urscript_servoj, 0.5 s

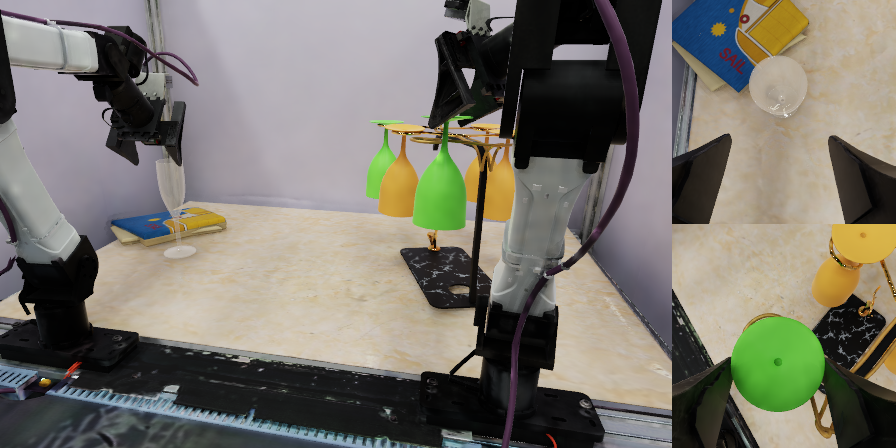R joints -7 68 88 -76 -51 -47, 236 -219 334, 44 74 -51, 85 -53 -5, 75. L joints 6 67 64 -37 -1 0, 329 344 232, 76 9 -65, 12 -99 0, 86. Camera -473 -203 403, 92 20 -33, 22 -98 0
servoj([-0.1202, 1.1804, 1.5278, -1.3306, -0.8960, -0.8264]) # right
rq_move(34) # right
servoj([0.1125, 1.1715, 1.1189, -0.6469, -0.0106, 0.0014]) # left
rq_move(1) # left

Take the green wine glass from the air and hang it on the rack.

servoj([0.0934, 1.1652, 1.5017, -1.1128, -0.7210, -0.5852]) # right
rq_move(64) # right
servoj([0.1139, 1.1799, 1.1131, -0.6319, -0.0093, 0.0016]) # left
rq_move(29) # left
